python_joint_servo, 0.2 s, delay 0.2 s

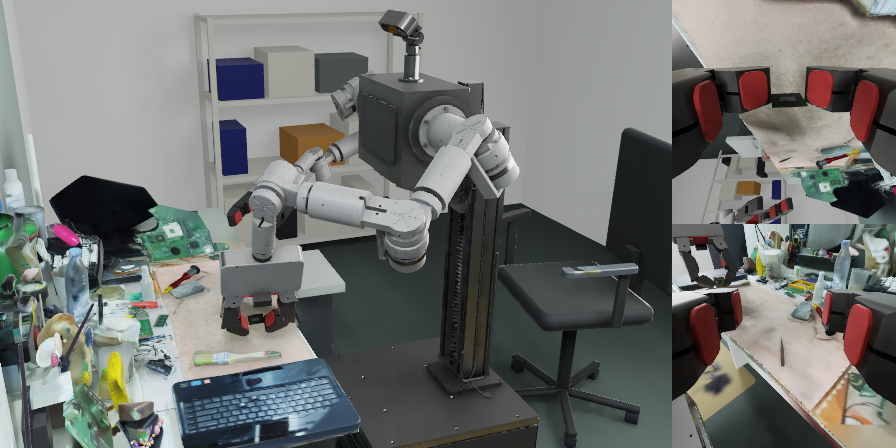R joints 63 -58 84 104 -62 33 -101, 478 -237 142, 66 71 -25, 73 -68 -1, 106. L joints -143 -60 146 -79 -82 79 -121, 556 224 37, -3 -50 -87, 99 -14 4, 6. Torso joints 553. Base. Camera 837 1703 850, -29 -89 -34, -95 31 0
right.servo_j([1.093, -1.011, 1.468, 1.813, -1.086, 0.584, -1.764])
right.gripper.move(0.106)
left.servo_j([-2.501, -1.046, 2.555, -1.375, -1.429, 1.376, -2.109])
left.gripper.move(0.006)
torso.move(0.553)
base.move(0.000, 0.000, 0.000)

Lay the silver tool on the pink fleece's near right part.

left.servo_j([-2.507, -1.102, 2.520, -1.337, -1.385, 1.442, -2.098])
left.gripper.move(0.000)
